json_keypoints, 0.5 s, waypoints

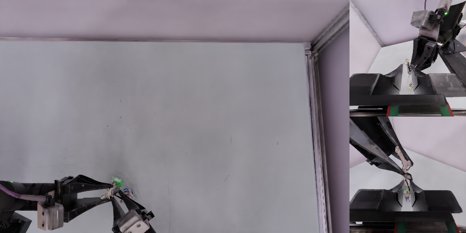R 298 -8 194, 78 62 -4, 62 -78 1, 17. L 305 8 245, 0 -100 -1, -97 0 -22, 23. Camera 322 -140 1016, 20 0 -98, 2 -100 0
{"right": {"points": [203.9, -82.8, 198.8, 286.0, 6.4, 193.4, 309.0, -22.3, 193.7]}, "left": {"points": [305.1, 128.4, 245.5, 284.3, 8.4, 240.0, 326.4, 8.4, 249.7]}}

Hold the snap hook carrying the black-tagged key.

{"right": {"points": [203.5, -81.1, 202.0, 285.5, 8.5, 199.6, 308.9, -20.8, 199.8]}, "left": {"points": [305.1, 128.4, 245.5, 295.6, 8.4, 242.6, 315.1, 8.4, 247.1]}}
